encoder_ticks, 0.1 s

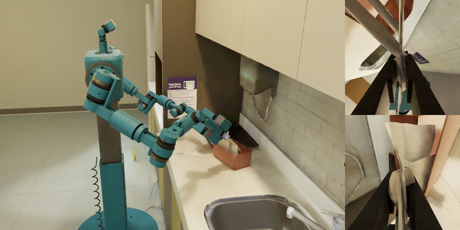R joints 155 -55 7 94 41 -39 -39, 643 -243 174, 62 46 -63, -64 -17 -75, 9. L joints 38 103 -16 -51 -26 9 -150, 612 -165 180, 51 -82 -25, 64 17 75, 9. Camera 125 -1769 884, 13 93 -34, 99 -14 0
3814,1420,2133,3117,2517,1604,1606,9,2480,3223,1865,1465,1749,2155,342,9

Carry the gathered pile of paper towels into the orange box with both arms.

3798,1409,2153,3105,2528,1594,1586,3,2485,3228,1856,1474,1711,2155,388,2
